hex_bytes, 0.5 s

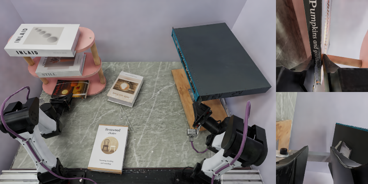R 277 706 410, -69 3 72, -19 -97 -14, 39. L -400 793 521, -1 22 98, 1 -98 22, 14. Camera 844, -1 82 57, 100 1 0

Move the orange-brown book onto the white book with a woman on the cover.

8008008008008008008BA7B896060E8516E17A4FFF
